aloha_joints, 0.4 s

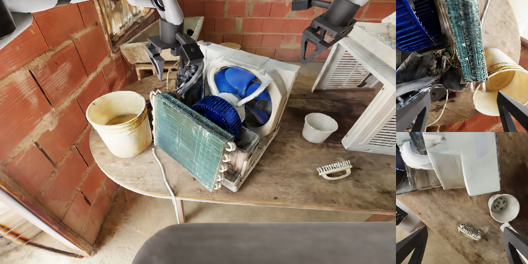R joints -75 45 -46 -89 7 80 -75, 576 -240 381, 20 13 -97, 66 -75 4, 80. L joints -91 31 -74 -66 -2 -29 -86, 560 139 345, 2 12 -99, -58 81 9, 71. Torso joints 665. Base. Camera 60 59 612, 70 2 -71, 0 -100 -2
[-1.587, 0.547, -1.290, -1.143, -0.029, -0.514, -1.501, 0.79, -1.304, 0.779, -0.804, -1.553, 0.131, 1.390, -1.307, 0.89, 0.665, 0.000, 0.000, 0.000]

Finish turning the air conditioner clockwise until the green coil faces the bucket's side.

[-1.587, 0.548, -1.290, -1.144, -0.028, -0.513, -1.500, 0.80, -1.304, 0.780, -0.804, -1.553, 0.131, 1.390, -1.307, 0.90, 0.665, 0.000, -0.020, 0.031]
